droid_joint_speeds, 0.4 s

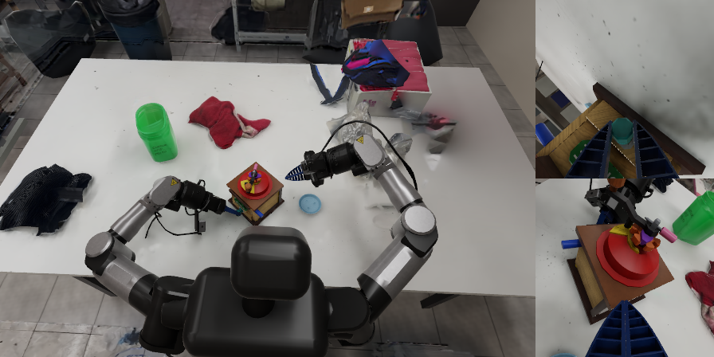R joints -92 -68 71 -70 30 -72 -15, 456 -76 177, -2 83 -56, 85 31 42, 0. L joints -45 69 -34 -95 -57 -67 100, 382 115 36, -1 -79 -61, 51 53 -68, 21. Camera -130 -32 1051, 55 3 -83, 5 -100 0

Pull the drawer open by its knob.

[0.00, 0.00, 0.00, 0.00, 0.00, 0.00, 0.00, 1.00, 0.05, 0.05, 0.03, -0.04, 0.03, 0.01, 0.02, 1.00]
